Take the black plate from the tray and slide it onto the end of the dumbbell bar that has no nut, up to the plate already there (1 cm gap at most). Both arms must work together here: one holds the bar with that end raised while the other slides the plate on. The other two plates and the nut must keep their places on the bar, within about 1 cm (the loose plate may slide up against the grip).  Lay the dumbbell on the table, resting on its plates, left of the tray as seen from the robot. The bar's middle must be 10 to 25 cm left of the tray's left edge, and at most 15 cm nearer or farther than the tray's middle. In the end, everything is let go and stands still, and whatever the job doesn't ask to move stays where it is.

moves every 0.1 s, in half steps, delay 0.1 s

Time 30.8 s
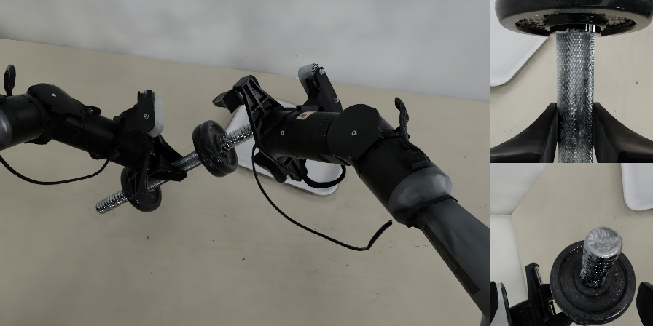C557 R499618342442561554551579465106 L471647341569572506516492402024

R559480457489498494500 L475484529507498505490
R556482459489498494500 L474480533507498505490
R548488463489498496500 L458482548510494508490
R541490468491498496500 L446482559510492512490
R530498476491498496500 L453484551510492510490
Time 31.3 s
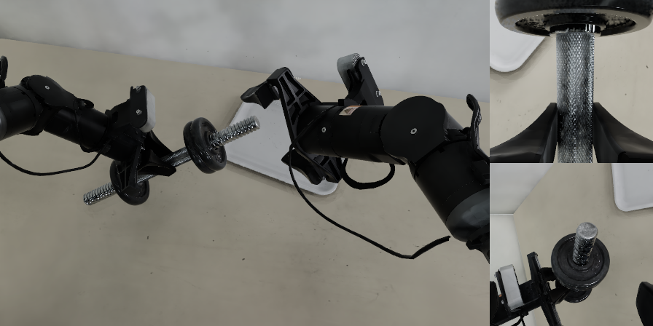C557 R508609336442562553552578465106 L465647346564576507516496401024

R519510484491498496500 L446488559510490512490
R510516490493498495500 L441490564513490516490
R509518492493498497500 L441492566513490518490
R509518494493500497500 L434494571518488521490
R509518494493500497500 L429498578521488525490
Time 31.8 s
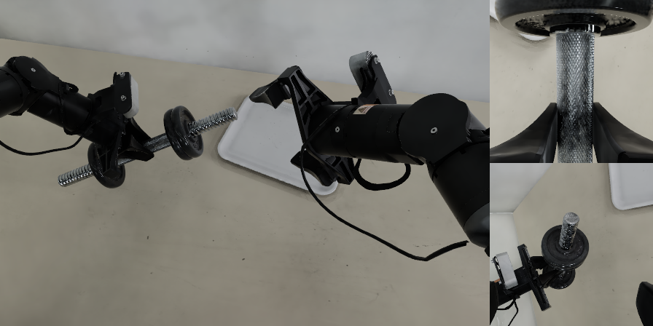C557 R510608335442563552552577464106 L454649355555583511518501402024

R505516493493498497500 L431498578523488524490
R503514495 L430504584526488530490
R502512498 L429510588530486533490
R502508500 L440504582530486529490
R500508502 L446512581534488528490
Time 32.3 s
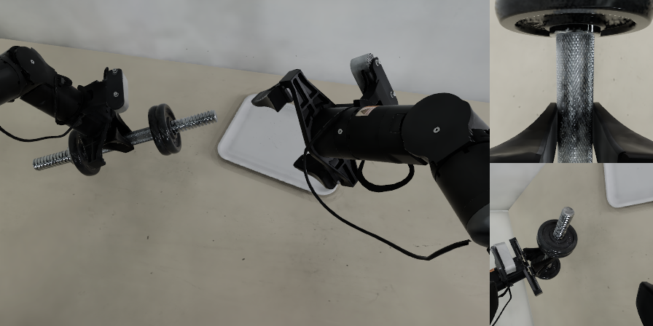C557 R511609334443565550554576463106 L443655362540591514518508402024

R500506500 L448520585536488530490
R500506500 L458524581538490528490
L465528576537492526490
L473524566532496521490
L480518559529498515490
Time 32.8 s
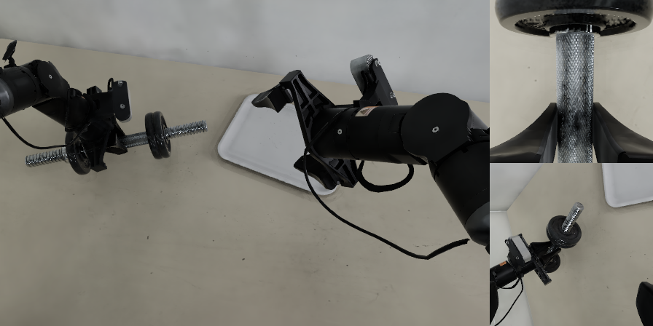C557 R511610334443565550554576463106 L438667366527594519520514403024

L485514537521500512490
L486510523514500512490
L489506516512500512490
L485504519512500510490
L484508515510502510490
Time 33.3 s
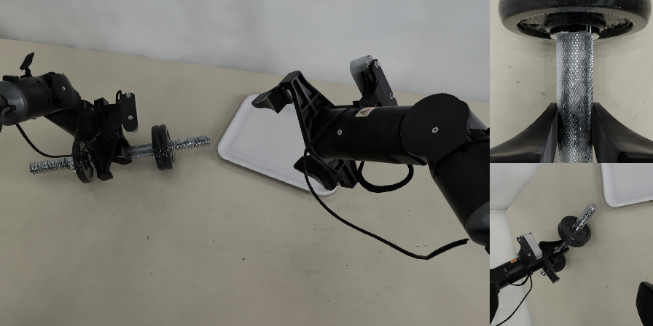C557 R511610334443565550554576463106 L439670364527595515520510402024

L481514510508502513490
L483518507506502511490
L483522505504502511490
L482526503504504513490
L484528501504504513490
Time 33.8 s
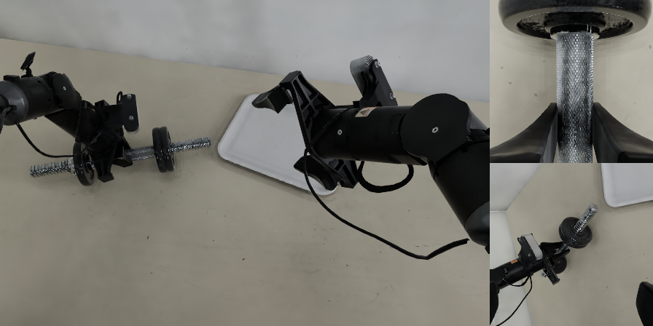C557 R511610334443565550554576462106 L439670363527595513521508402024

L484532499503506514490
L483536495501506514490
L481536497503508514490
L482536499503506514490
L480534502504506513490
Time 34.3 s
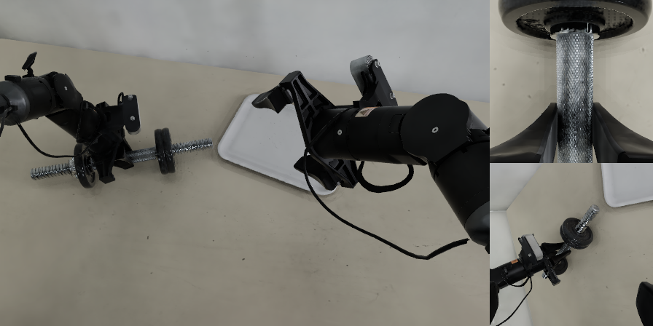C557 R511610334443565550554576463106 L440670362527596511521506402024

L478534502504506513490
L478534502504506513490
L478534502504506513490
L480534504504506513490
L480532502504506511490
L482528499502504510490
L484528493497502507490
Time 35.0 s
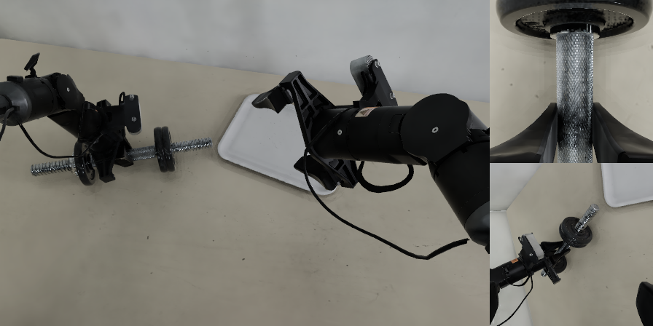C557 R511610334443565550554576463106 L439671365525596516519511403024

L490526488495502505490
L491524483492502503490
L492522481492502503490
L493522483492500503490
L493520483492500503490
L493518485492500501490
L493518485492502501490
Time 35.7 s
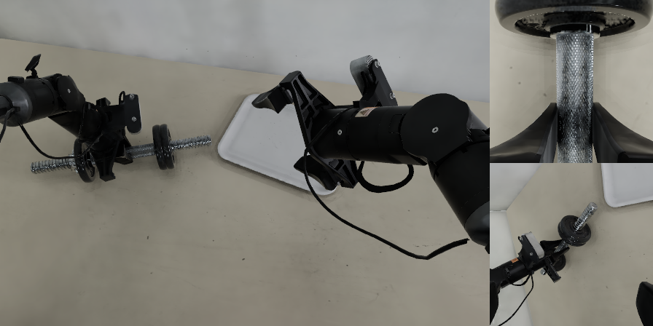C557 R511610334443565550554576463106 L439671365524596517519513403024

L495518485492502501490
L497516486494502501490
L497516486494502501490
L499508494498500500540
L500500498500500500540
L500498500500500500540
L506486511504498497522
L506480511503498495507
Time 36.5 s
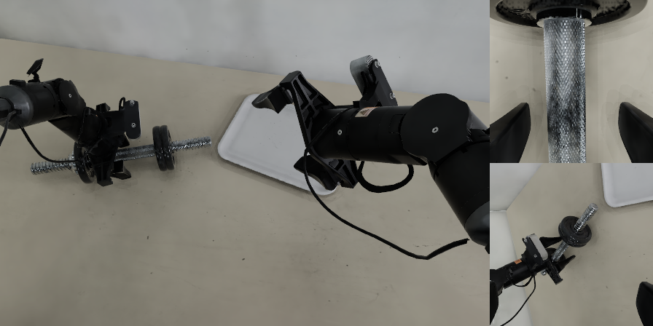C557 R511610334443565550554576463106 L438673363522596515517511402072

L506476511503498493500
L501456506504498491500
L497434505506496489500
L492404499505496485500
L489388494505496483500
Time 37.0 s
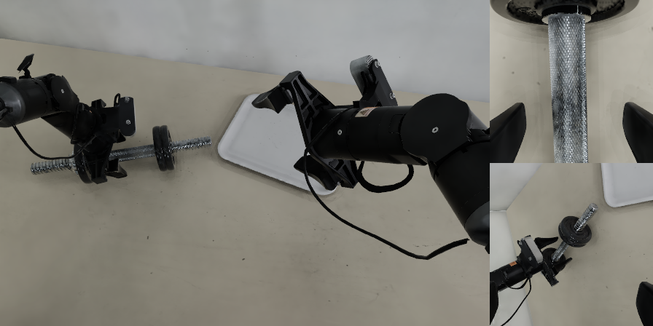C557 R511610334443565550554576463106 L435665362524596516516512402074

L488378490505498481500
L488374492505498481500
L493388497505498483500
L498404498505498485500
L505434503506498487500
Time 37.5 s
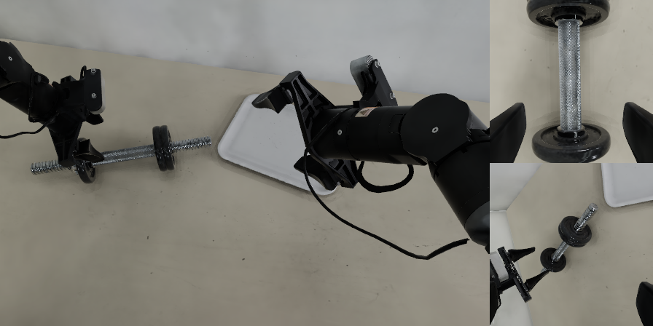C557 R511610334443565550554576463106 L431648360530594516517511402074

L509456506506498489500
L512468510504498491500
L512472510504498491500
L512472510504496491500
L512472510505496493500
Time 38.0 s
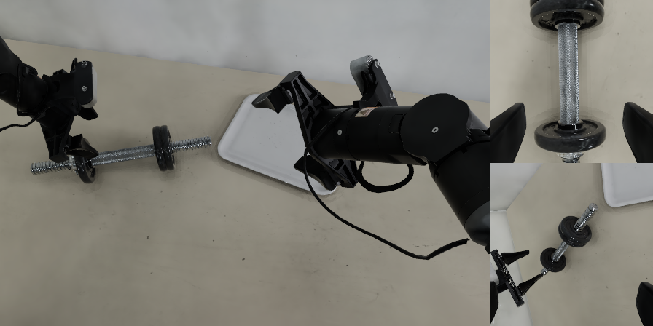C557 R511610334443565550554576463106 L431645359533593517517511402074

L510476510505498493500
L507484507
L504492501
hold
hold
